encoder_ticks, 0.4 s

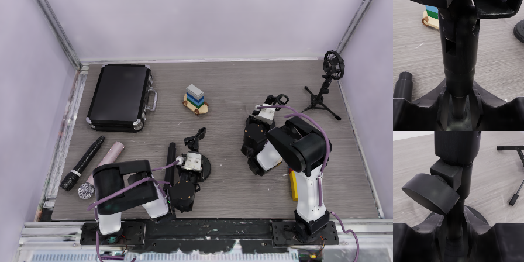R joints 31 118 34 79 55 4, 411 -215 74, 91 -41 -5, -41 -91 0, 18. L joints -73 107 21 83 -61 -4, 239 37 95, 98 -19 -5, -19 -98 0, 24. Camera -159 12 964, 49 2 -87, 0 -100 -3
2398,3390,2432,2950,2678,2092,18,1222,3266,2283,2988,1353,2008,24

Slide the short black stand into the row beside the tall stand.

2308,3366,2488,2989,2535,2072,0,1263,3259,2359,2994,1434,2020,0
